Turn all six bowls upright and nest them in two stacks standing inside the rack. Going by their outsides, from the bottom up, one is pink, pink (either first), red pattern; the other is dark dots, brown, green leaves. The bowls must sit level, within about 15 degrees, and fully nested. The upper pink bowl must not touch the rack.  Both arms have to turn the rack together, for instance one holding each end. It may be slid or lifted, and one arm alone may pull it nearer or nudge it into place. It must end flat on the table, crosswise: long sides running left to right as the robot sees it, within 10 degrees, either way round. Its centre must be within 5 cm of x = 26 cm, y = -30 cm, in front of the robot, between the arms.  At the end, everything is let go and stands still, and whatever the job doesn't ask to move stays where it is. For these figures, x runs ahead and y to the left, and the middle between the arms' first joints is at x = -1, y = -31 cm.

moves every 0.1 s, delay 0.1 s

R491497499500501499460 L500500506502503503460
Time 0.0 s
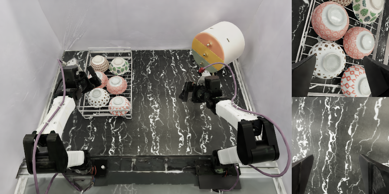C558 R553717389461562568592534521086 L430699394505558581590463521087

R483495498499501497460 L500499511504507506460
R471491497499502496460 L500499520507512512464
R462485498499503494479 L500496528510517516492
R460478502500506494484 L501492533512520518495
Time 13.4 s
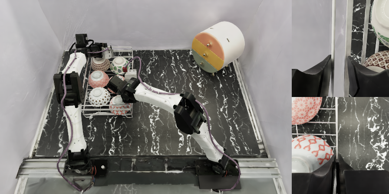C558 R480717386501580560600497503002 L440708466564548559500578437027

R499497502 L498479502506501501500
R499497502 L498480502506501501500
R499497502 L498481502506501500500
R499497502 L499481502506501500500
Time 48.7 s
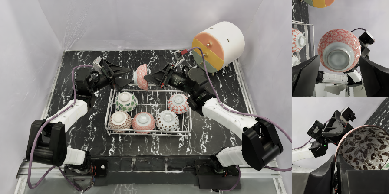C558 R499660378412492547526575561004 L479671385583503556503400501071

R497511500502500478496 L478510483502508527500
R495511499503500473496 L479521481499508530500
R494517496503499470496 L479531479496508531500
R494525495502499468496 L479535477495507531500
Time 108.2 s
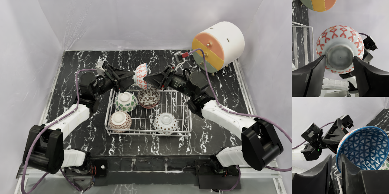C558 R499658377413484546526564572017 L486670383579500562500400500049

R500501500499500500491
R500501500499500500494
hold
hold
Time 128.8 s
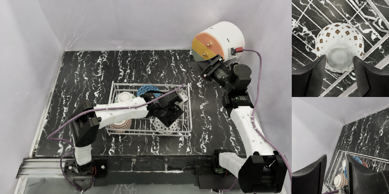C558 R549656390443501582549581533036 L522714353540586531562500422050

L499482500500500500488
L499473501
L501459503
L504449504
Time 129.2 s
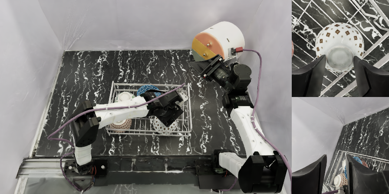C558 R549656390443501582549581533036 L522711353538588531563500422050

L503444504
L501445503
L495451502497497494490
L491456501493494489490
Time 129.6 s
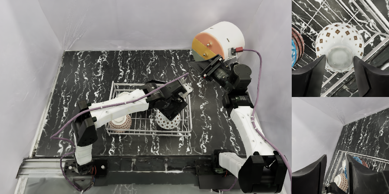C558 R549656390443501582549581533036 L525696354541586532563499422050

L487459501490492483490
L486452503489489477490
L489442502491489472490
L492439499492489469490
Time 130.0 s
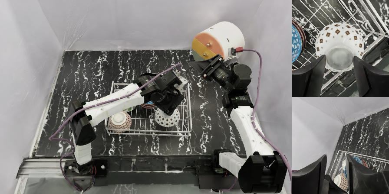C558 R549656390443501582549581533036 L520691355546585527570484430050

L496442500492490468490
L497446502491490468490
L495449507491490468490
L493449509491490467490
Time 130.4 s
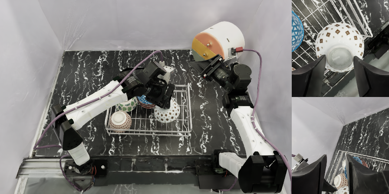C558 R549656390443501582549581533036 L517682356559577526572465440050

L490450511492490467490
L488449513493491466490
L486452516494491465490
L484456518495492465490
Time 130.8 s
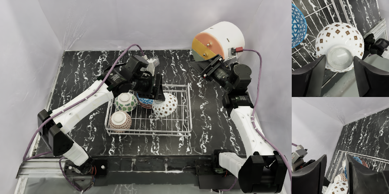C558 R549656390443501582549581533036 L511675361571564529569441459050

L482461518496492465490
L482463518497493465490
R491500496500497500500 L482465518498493465490
R482500493500495500500 L482465518499494465490
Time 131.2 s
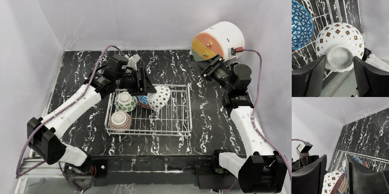C558 R549656390443501582549581533036 L503676367579552534560424475050

R469500489500491500500 L482465519500494465490
R459500486500488500500 L481465518501494466490
R456500484500487500500 L481465517501494466490
R456500485500487500500 L480465516502494467490
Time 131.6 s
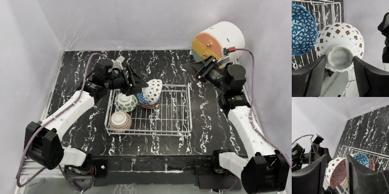C558 R538656386434501575544581538036 L495678375584534542540409495050

R457501486500487500500 L479464515503494467490
R457499486501488500500 L478464515504494468490
R459498487501489500500 L482463511505495472490
R464497489502490500500 L487465508507497477490
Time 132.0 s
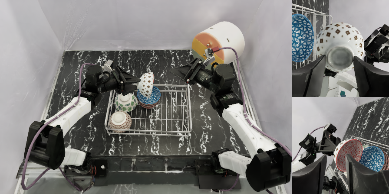C558 R525657382425503566540581542036 L489679381584519550519402505050

R470495491503492500500 L491468505507499481490
R482496495503495501500 L494472501508501486490
R485496496502496501500 L495475499508502491490
R487496496502496501500 L497476497509502494490
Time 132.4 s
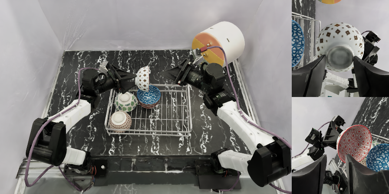C558 R516657380419503558536581546036 L487675384584507554503400508050

R485496495502496501500 L498478496509502496490
R486497495502496501500 L497480496509502497490
R487496495502497501500 L497482496509502497490
R489496496502497501500 L497483496508501497490
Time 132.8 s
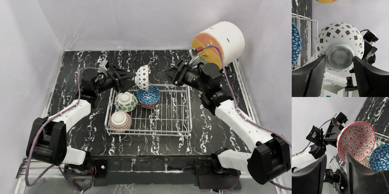C558 R512657378417503555534581547036 L487674384584504554501400506050

R489495496502497501500 L498486497507501498490
R489496496502497501500 L499490497505500499490
R491496497502498501500 L499494497
R494497498 L499497498
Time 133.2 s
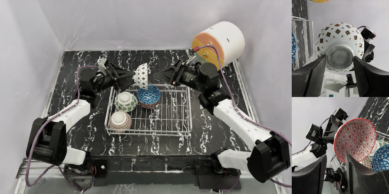C558 R510657378415503553533581548036 L486671383585500553499400501050

R497496499
R498496500 L500503501
R498497499 L500504502
R498497499 L500504502
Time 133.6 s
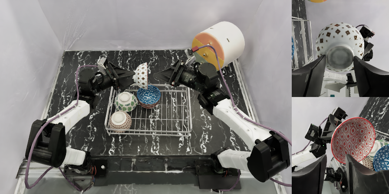C558 R509657377415502553532581549036 L486669382585499553499400499050

R498497499 L500503502
R499498499 L500503502
L500503502
L500503502
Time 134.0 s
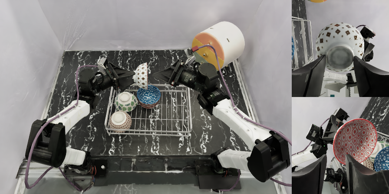C558 R509656377415501553532581550036 L486669382585499553499400499050

L500503501
L500503501
L500503501
L500502501
L501502501
hold
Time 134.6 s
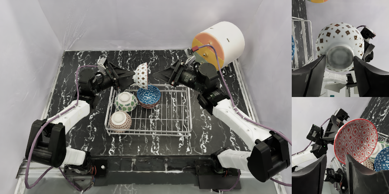C558 R509656377415501553532581550036 L486670383585499553499400500050

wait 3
R496501502
R492500504
R486500506500498500500
R483498508
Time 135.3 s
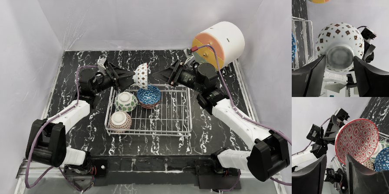C558 R507657378415502552532581550036 L486670383585500553499400500050

R486497507
R488496504
R490495502501500502500
R489495502
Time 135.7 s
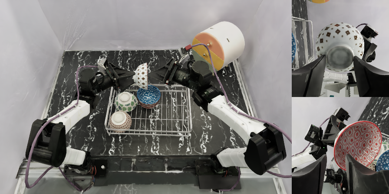C558 R503658379414502551531581549036 L486670383585500553499400500050

R489496503
R492497503
R493496503
R493495503
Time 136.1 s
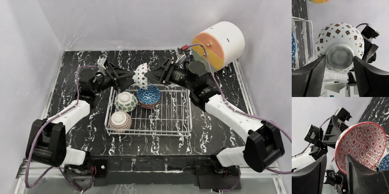C558 R500658379414502550531581550036 L486670383585500553499400500050

R493495503
R495496502
R497496502
R499496501
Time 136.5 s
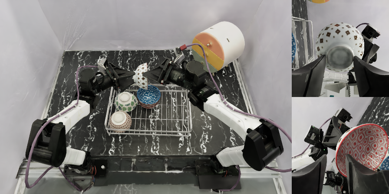C558 R499658380414502551531581550036 L486670383585500553499400500050

R499496501
R499496501501500501481
R499496501501500501481
R499497500500500501486
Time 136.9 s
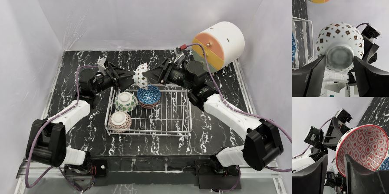C558 R499657380414501551530581551018 L486670383585500553499400500050

hold
hold
hold
hold
R500501500499500500491
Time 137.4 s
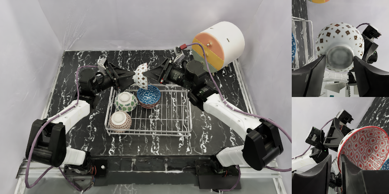C558 R499657380414500551530581551017 L486670383585500553499400500050

R500501500500500500491
R500500500500500500494
hold
hold
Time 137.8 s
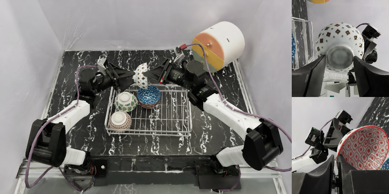C558 R499657380414500551530581550008 L486670383584500554499400500050

hold
R500500499500499500492
R500499499500499500492
hold
hold
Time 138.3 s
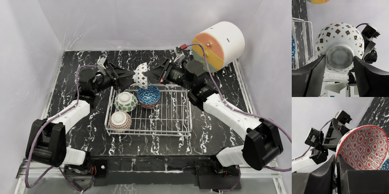C558 R499657380414501552531581549004 L486670383584499554499400500050

hold
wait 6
L500501499499500500523
L500501499499501500523
L499501499499500500520
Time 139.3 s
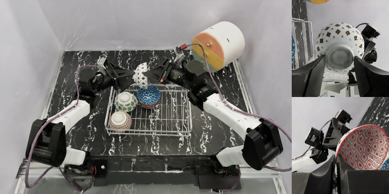C558 R498657380413501550530581550004 L486670383584499554499400499070

R501498502
R502497504501503501497 L500503499
R502497504501503501497 L500503499
R502497504501503501497 L500502499
R502497504501503501497 L500503499
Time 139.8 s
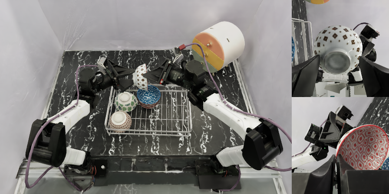C558 R498658379413502549530581550004 L486669383584499554499400499071

R501497503 L500503499
R501497502 L491502499
R501497501 L482502499
R502500497501500497497 L476504497497498507500
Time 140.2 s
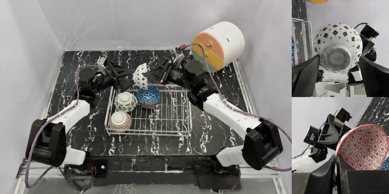C558 R499658380414502551531581550004 L485669383584499554499400500071

R503502493501500493497 L473506495494496513500
R506507488501500485497 L477510489492495520500
R508511482501500478497 L479512488492494524500
R511513476501499473497 L480521488489493526500
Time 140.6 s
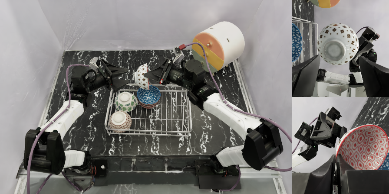C558 R499659380415509552539578550004 L477667382581511558511401503071

R512517472500498470497 L478531489487491528500
R514525473499499468497 L477536489485490529500
R516532473498500466497 L476535488485489530500
R518538473497500465497 L476533486486490530500
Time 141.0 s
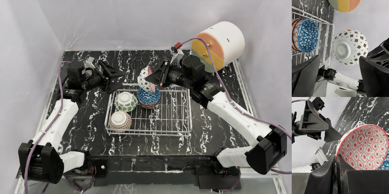C558 R501660374419528552556564553004 L472672379571535562533407515071

R520538473497500465497 L476530485487490530500
R521537474497500465497 L477530484488491530500
R522537475498500465497 L477529484488491530500
R522541476497501465497 L476527484488490530500
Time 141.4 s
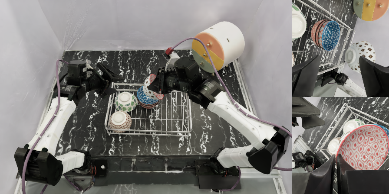C558 R504665367430548552571545554004 L467678375553557562553420529071

R522545478497501464497 L475525485489490531500
R523549479496502463497 L475525485488490531500
R525548480497502463497 L474527486488489531500
R526548481497502463497 L472528487487489531500
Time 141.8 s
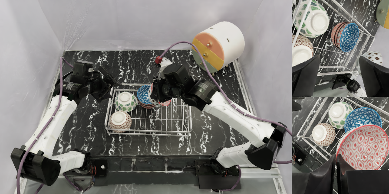C558 R505674361446566552581524554004 L463681371533573560568438539071

R528547482498502463497 L471527487487488531500
R528547483498502463497 L470524487488488531500
R528547484499502463497 L471522487489487530500
R527536488499502470497 L475517490491490523500
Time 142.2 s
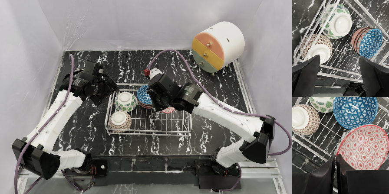C558 R507683357463577552584504554004 L459687368511583554577458548071

R526532491499503473497 L476514491492490521500
R526528493500503476497 L478511492494491519500
R524527493500503476497 L481510492494492518500
R523527492499502477497 L483510492495493517500
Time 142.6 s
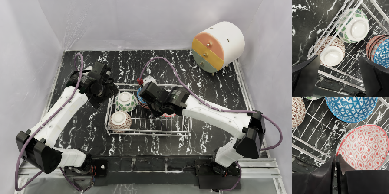C558 R508691355478582552583488554004 L455690365493587549579475556071

R523521493499503480497 L484507495496494513500
R524517494499503483497 L485506495496494513500
R523514495499503485497 L485505495496495513500
R522515494499503485497 L486506495496495514500
